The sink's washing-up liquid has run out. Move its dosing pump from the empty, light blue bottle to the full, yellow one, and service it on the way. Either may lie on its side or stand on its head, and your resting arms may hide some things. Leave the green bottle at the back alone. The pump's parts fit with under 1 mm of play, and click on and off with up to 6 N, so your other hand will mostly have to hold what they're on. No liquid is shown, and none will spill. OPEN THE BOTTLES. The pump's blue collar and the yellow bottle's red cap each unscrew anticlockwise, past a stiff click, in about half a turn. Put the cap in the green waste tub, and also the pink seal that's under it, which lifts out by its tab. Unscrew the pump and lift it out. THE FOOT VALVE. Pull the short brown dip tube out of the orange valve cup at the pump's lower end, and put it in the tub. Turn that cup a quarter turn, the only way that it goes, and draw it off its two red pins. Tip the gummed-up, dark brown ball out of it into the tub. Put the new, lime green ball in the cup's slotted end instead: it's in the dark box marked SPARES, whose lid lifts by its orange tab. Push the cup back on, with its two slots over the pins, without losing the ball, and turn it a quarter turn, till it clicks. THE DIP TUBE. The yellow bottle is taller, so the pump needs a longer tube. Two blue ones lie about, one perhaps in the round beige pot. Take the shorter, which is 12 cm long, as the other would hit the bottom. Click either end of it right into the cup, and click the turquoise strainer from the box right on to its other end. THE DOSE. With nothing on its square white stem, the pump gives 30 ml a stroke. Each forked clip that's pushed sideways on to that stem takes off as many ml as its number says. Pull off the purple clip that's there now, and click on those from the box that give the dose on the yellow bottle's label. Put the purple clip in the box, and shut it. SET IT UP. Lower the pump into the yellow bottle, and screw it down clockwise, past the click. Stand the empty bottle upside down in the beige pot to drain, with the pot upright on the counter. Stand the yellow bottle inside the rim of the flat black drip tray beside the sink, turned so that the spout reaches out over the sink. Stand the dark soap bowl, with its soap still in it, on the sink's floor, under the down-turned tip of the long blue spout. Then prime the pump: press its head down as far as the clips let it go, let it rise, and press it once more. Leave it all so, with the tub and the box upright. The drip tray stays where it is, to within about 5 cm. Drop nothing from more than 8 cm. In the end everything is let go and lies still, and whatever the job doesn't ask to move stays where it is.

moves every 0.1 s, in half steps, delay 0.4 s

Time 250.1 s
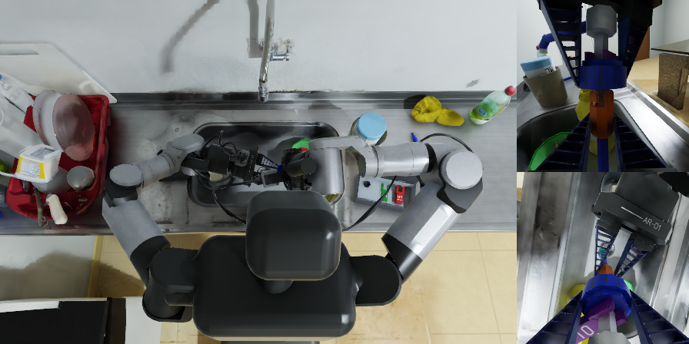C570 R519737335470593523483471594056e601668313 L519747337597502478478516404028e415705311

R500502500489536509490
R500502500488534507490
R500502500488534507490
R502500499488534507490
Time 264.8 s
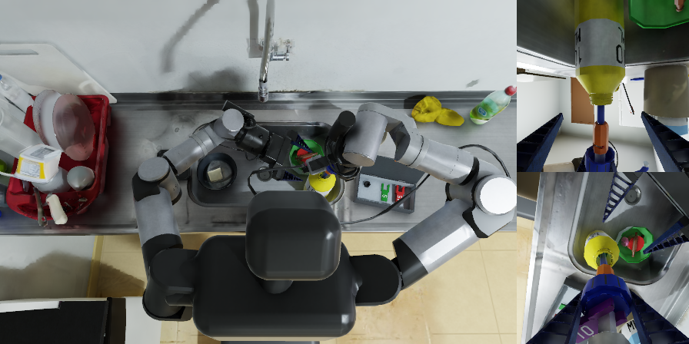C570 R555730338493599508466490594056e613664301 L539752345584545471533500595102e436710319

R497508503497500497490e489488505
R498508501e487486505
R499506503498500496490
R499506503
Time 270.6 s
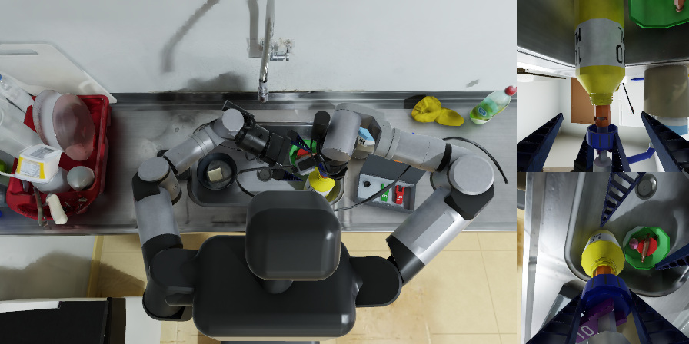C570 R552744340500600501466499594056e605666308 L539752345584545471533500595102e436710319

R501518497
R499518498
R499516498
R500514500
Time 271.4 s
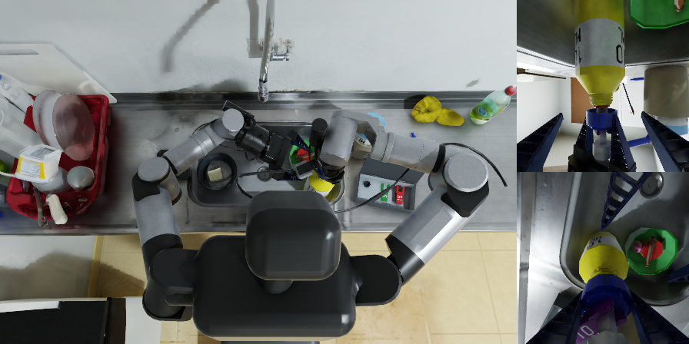C570 R552751340500600501466499594056e606669309 L539752345584545471533500595102e436710319

R500508500
R500508500
R499508498
R499508498
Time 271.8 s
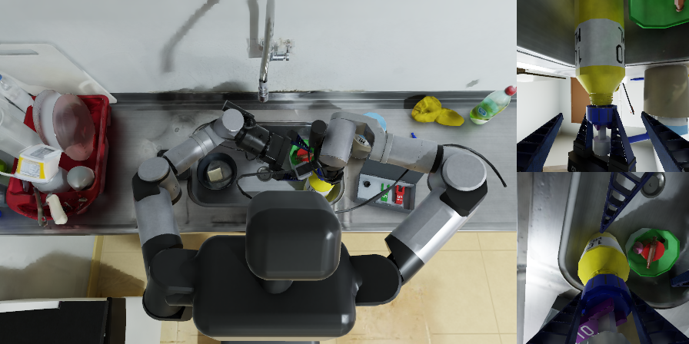C570 R552752340500600501466499594056e605670310 L539752345584545471533500595102e436710319

R500508500
R502508499
R499506498
R499504498
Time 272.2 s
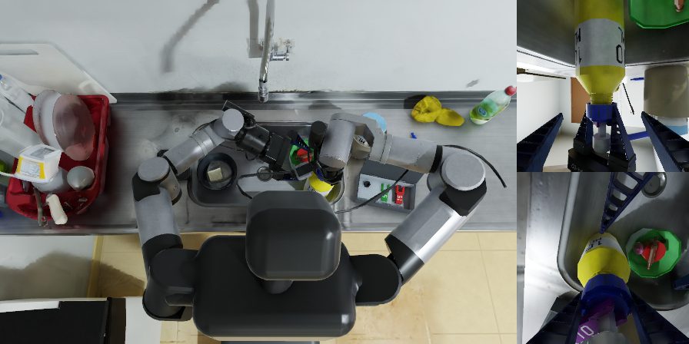C570 R552754340500600501466499594056e605670310 L539752345584545471533500595102e436710319

R500506500
R500506500
R499506498
R499506498
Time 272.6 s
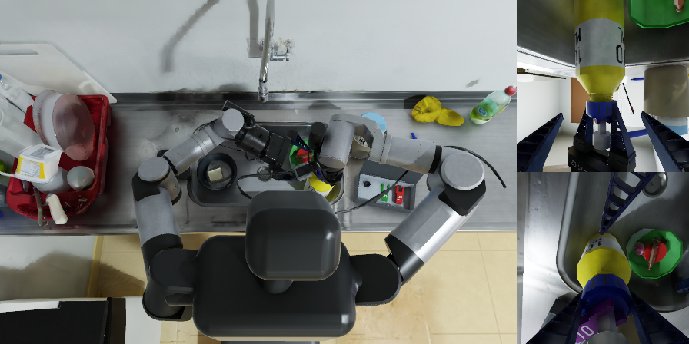C570 R552755340500600501466499594056e605671310 L539752345584545471533500595102e436710319

R500508500
R500508500
R499508498
R499506498
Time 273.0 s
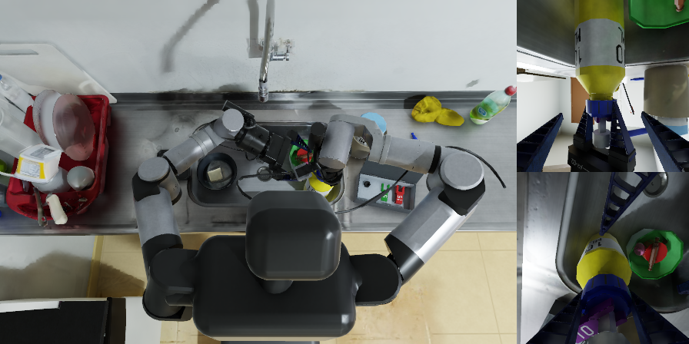C570 R552755340500600501466499594056e605671310 L539752345584545471533500595102e436710319

R500504500
hold
hold
hold
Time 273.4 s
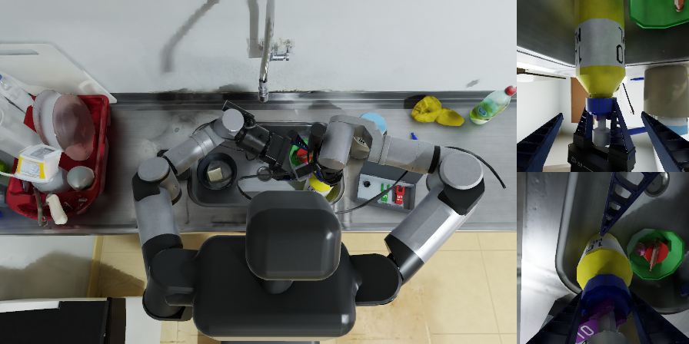C570 R552756340501600501466499594056e605672310 L539752345584545471533500595102e436711319

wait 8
L522530495e521518498
L562586478e560548492
L571598468e568554487
L534556482e536528492
L505512502
L498500505
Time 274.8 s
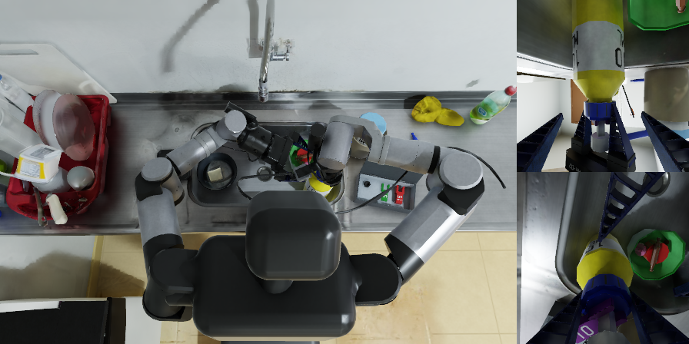C570 R552756340501600501466499594056e605672310 L547763342584545471533500594102e441714318

hold
hold
L514520498e518508497
L542556487e554526488
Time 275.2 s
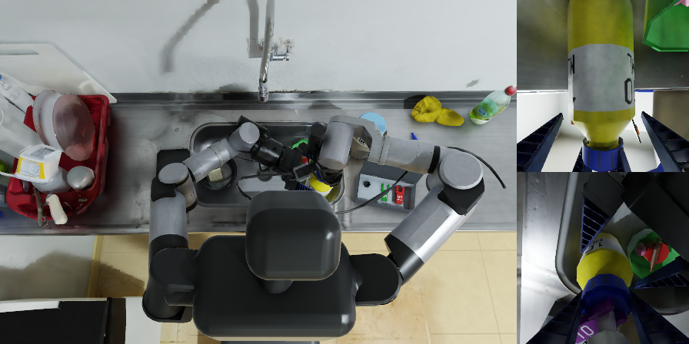C570 R552756340501600501466499594056e605672310 L550767341584545471533500595102e447719317

L547566478e563530484
L521540489e531518491
L503512501
hold
hold
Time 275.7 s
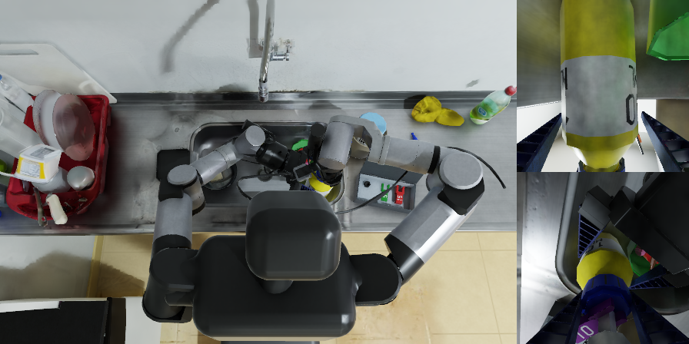C570 R552756340501600501466499594056e605672310 L557775338584545470533500594102e452721316

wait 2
L500500500500500500460
L500500500500500500460
L500500500500500500460
L500500500500500500460
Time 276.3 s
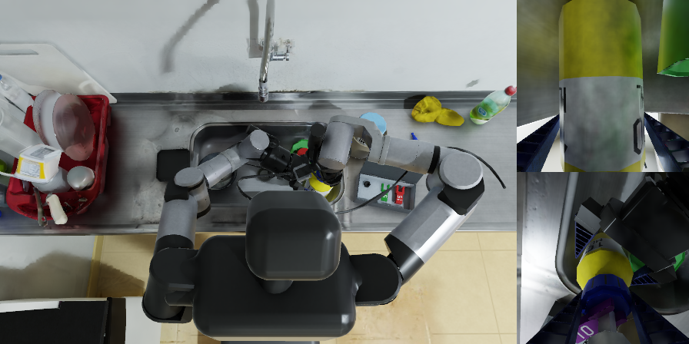C570 R552756340500600501466499594056e605672310 L557776338584545471533500594095e455723315

L500500500500500500460
hold
hold
hold
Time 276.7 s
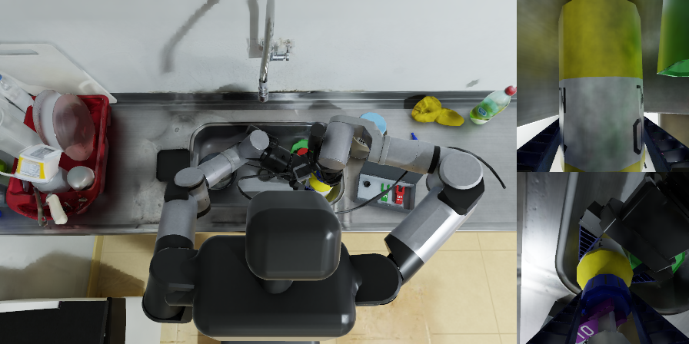C570 R552756340500600501466499594056e605672310 L557776338584545471533500595088e455723315

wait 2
R500502500500528500490
R498502501500556500490
R499502503500562500490
R501502502500562500490
R501502502500564500490
R500502500500564500490
R500502500500564500490
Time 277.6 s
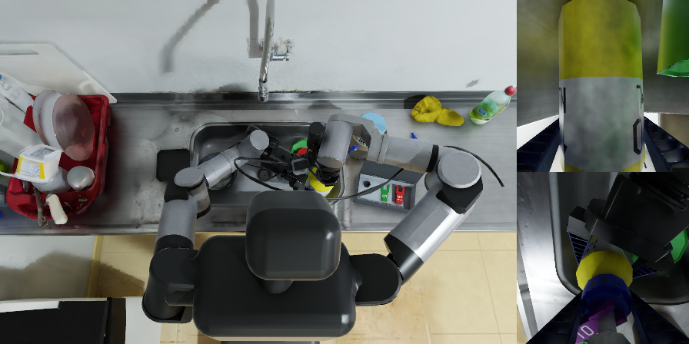C570 R552756340501600501499499600056e604672311 L557776338584545471533500595088e455723315

R500502500498564501490
R503502501499564503490
R503502501501564502490
R502502499500564500490
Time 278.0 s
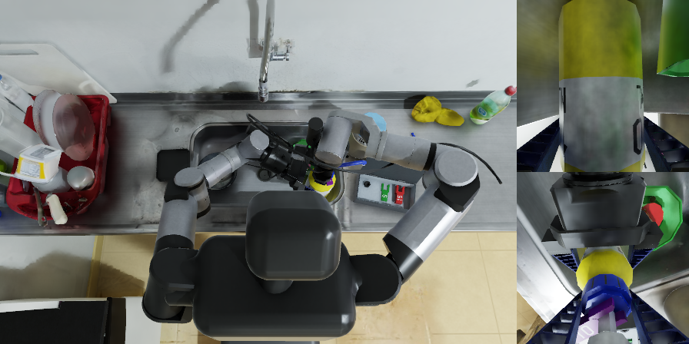C570 R552757341501600502546498589056e603672312 L557776338584545471533500595088e455723315

R502502499500562500490
R502500499500562500490
R502500499499564503490
R502502499499564503490
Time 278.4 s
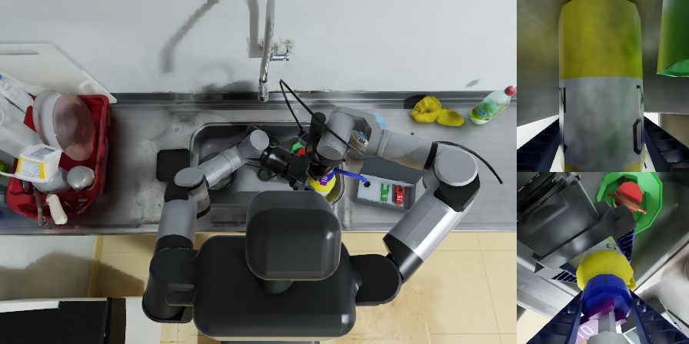C570 R553757341501600501583499556056e604672312 L557776338584545471533500595088e455723315

R502502499500564500490
R501500497500564500490
R499500498501564502490
R499500498501564502490
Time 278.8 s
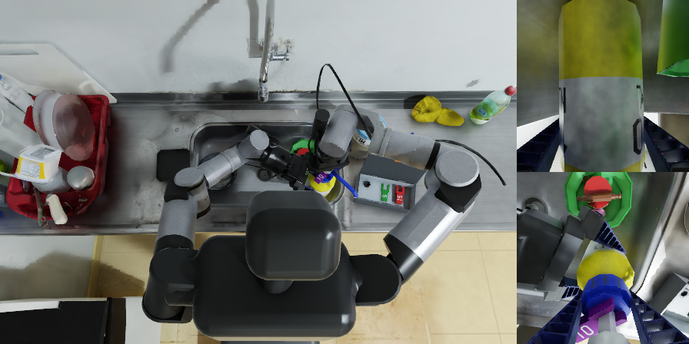C570 R553757341501600501599499511056e604671311 L557776338584545471533500595088e455723315

R499500498501564502490
R499500498499564503490
R499500498499562503490
R499500498501562502490
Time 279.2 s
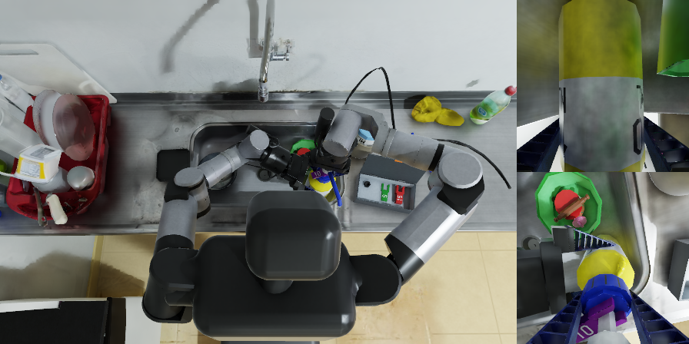C570 R553757341501600502593499462056e606671310 L557776338584545471533500595088e455723315

R498500496501564502490
R498500496501564502490
R499500498501562502490
R498500496501562502490
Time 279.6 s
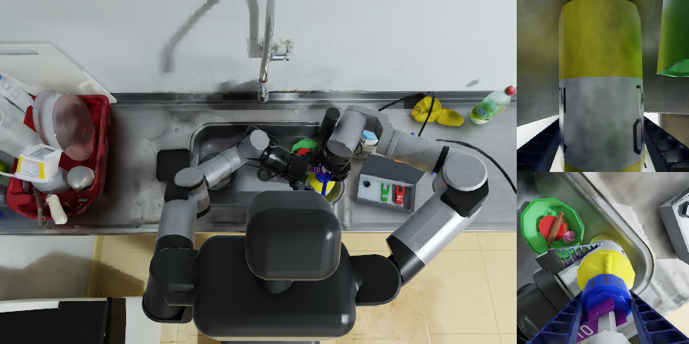C570 R554758341501600501564500423056e607670308 L557776338584545471533500595088e455723315

R497500497500562500490
R497500499500534500490
R497500499501506502490
hold
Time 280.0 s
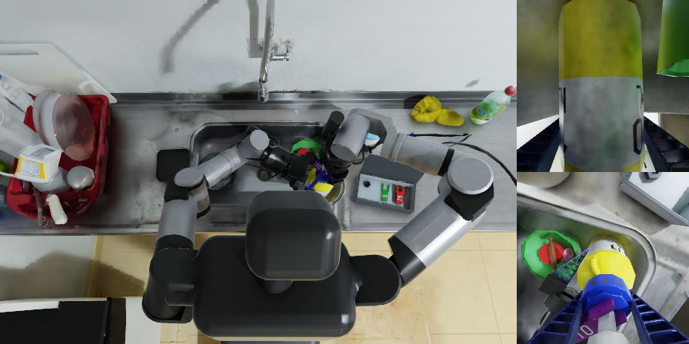C570 R554758341501600501520501402056e609669306 L557776338584545471533500595088e455723315

hold
hold
hold
hold
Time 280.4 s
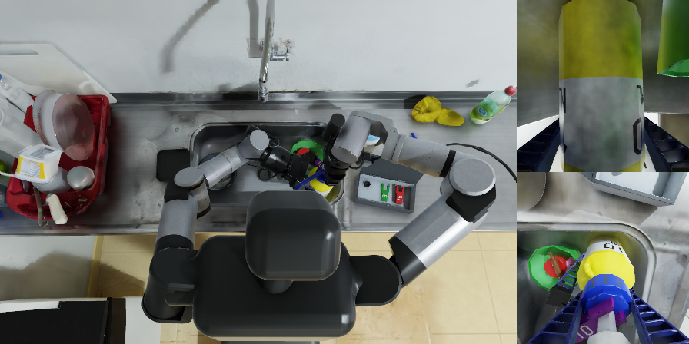C570 R554758340501600501505501400056e610668305 L557776338584545471533500595088e455723315

hold
hold
L500500500500500500516
L500500500500500500516
L500500500500500500513
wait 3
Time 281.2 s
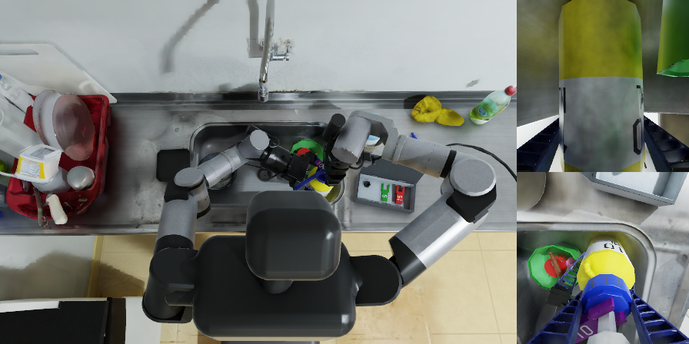C570 R554758340501600501505501400056e610668305 L557776338584545471533500595101e455723315

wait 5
R500490500
R502480499
R501482502500486500490
R501486508502470499490
R499490507502468499490
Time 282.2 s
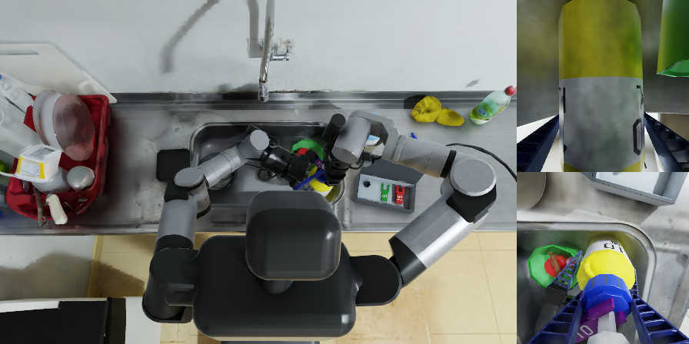C570 R554758340500600501506501400056e610668305 L557776338584545471533500595102e455723315

R498492505502468499490
R498494505502466499490
R498492505500466500490
R498492505500466500490
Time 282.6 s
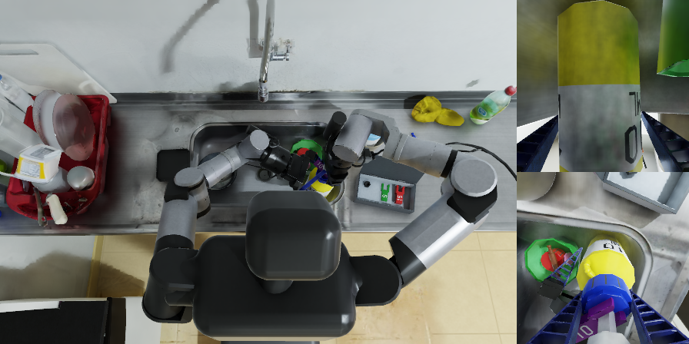C570 R554756340500600501523501403056e610668305 L557776338584545471533500595102e455723315

R498492505501468502490
R500494504503468501490
R500494504502468499490
R500492504502466499490
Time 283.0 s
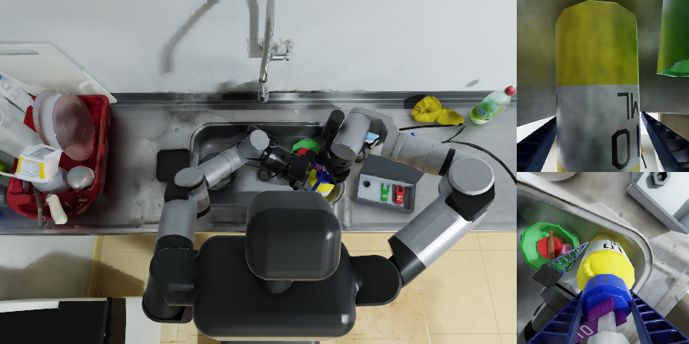C570 R554756340500600501548500412056e609668306 L557776338584545471533500595102e455723315

R498492505500466500490
R498492505500466500490
R498492505500466500490
R500492504500468500490
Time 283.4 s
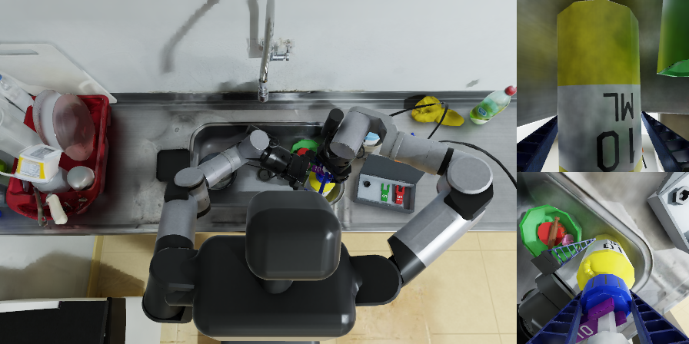C570 R554756340500600501569501427056e608669307 L557776338584545471533500595102e455723315

R499494503502468499490
R499496503502482499490
R499496503
R499498503
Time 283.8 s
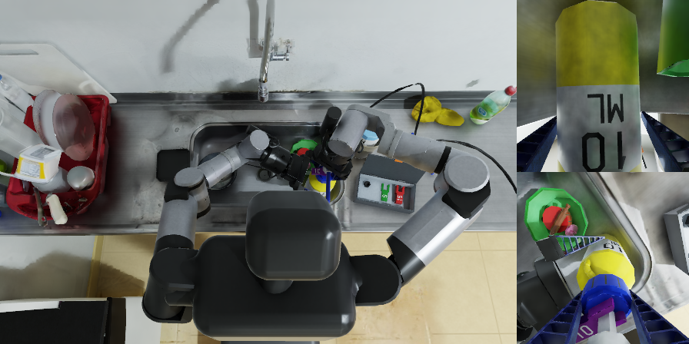C570 R554756340499600501587501450056e607670308 L557776338584545471533500595102e455723315

R500498504
R499498503
R501500502
R502500504
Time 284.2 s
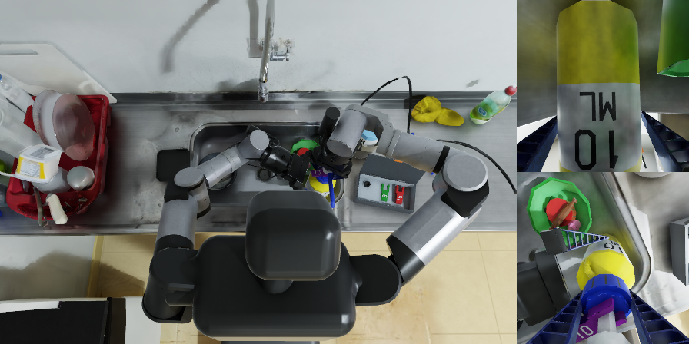C570 R553757340499600501589501454056e607670308 L557776338584545471533500595102e455723315

R501500502
R501500502
R503502503
R503500503
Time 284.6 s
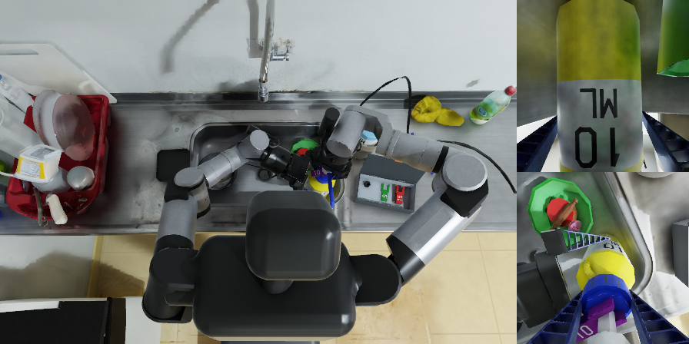C570 R553758340499600501589501454056e607670309 L557776338584545471533500595102e455723315

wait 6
L500500500500500500460
L500500500500500500460
L501498502500500500460
L499498503500500500460
L499500503500500500460
